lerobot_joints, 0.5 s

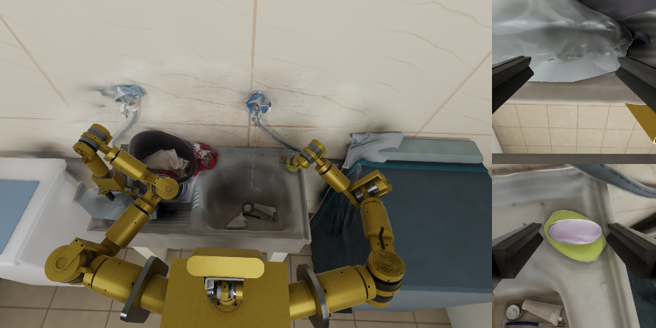R joints -24 63 43 -86 32 103 57, 626 -277 253, 54 -7 -84, -15 -99 -1, 75. L joints -7 107 -134 -95 107 135 72, 346 495 328, 0 1 -100, 2 -100 -1, 91. Camera -126 -31 1387, 54 0 -84, 3 -100 2
{"right_j1.pos": -24.0, "right_j2.pos": 63.2, "right_j3.pos": 43.3, "right_j4.pos": -86.1, "right_j5.pos": 31.8, "right_j6.pos": 102.9, "right_j7.pos": 56.7, "right_grip.pos": 82, "left_j1.pos": -7.4, "left_j2.pos": 106.8, "left_j3.pos": -133.9, "left_j4.pos": -94.8, "left_j5.pos": 106.5, "left_j6.pos": 134.9, "left_j7.pos": 72.0, "left_grip.pos": 100}

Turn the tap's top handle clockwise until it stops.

{"right_j1.pos": -18.8, "right_j2.pos": 63.0, "right_j3.pos": 44.2, "right_j4.pos": -95.8, "right_j5.pos": 36.3, "right_j6.pos": 111.9, "right_j7.pos": 57.7, "right_grip.pos": 66, "left_j1.pos": -7.4, "left_j2.pos": 106.8, "left_j3.pos": -133.9, "left_j4.pos": -94.8, "left_j5.pos": 106.5, "left_j6.pos": 134.9, "left_j7.pos": 72.0, "left_grip.pos": 100}
